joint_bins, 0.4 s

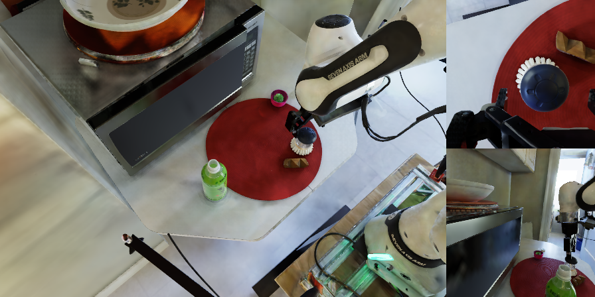R joints -2 4 -8 -153 1 146 4, 357 -60 93, -19 4 -98, 27 96 -1, 88. Camera 191 410 826, 34 -29 -89, -64 -77 0

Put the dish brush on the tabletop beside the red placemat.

128 135 129 127 130 136 127 255
